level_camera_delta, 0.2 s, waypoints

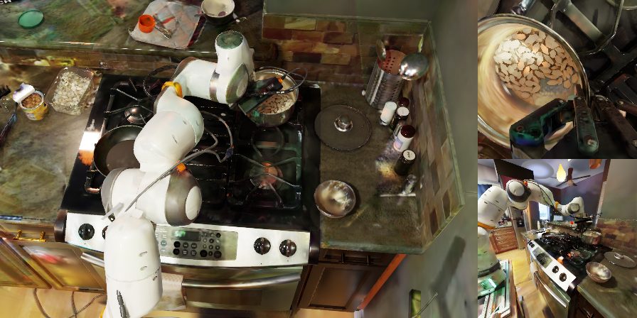R 26 1205 953, 16 98 13, -79 21 -57, 8. Camera 1551, -1 85 53, 100 1 0

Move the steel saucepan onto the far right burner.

R500511500497500500497
